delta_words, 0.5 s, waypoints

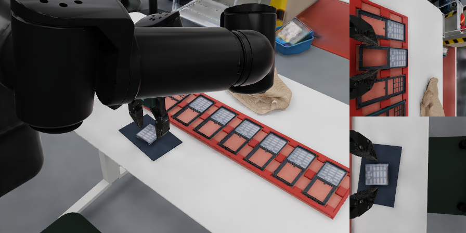R -66 744 766, 1 100 1, -76 0 64, 59. L -211 737 1049, 46 71 54, 75 1 -66, 54. Camera 763, 0 67 74, 100 0 0

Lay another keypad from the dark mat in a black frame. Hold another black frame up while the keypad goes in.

R right 1 down 1 tipaway 0 open 1 L right 2 down 12 near 2 tipaway 0 close 13
